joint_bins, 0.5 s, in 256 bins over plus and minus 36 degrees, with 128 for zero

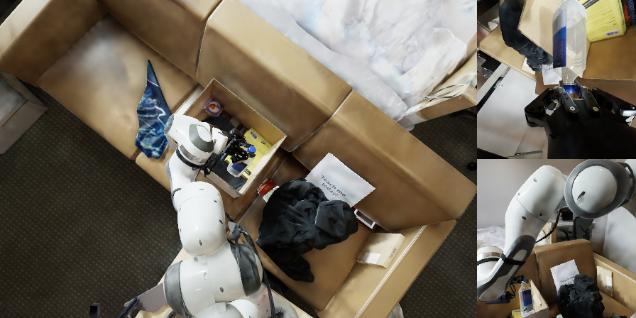R joints 47 51 0 -86 -46 102 113, 535 314 360, 28 -73 -62, 72 59 -37, 30. Camera 411 292 1505, 6 4 -100, 55 -83 0

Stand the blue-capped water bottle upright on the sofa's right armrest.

149 90 118 90 109 119 166 0
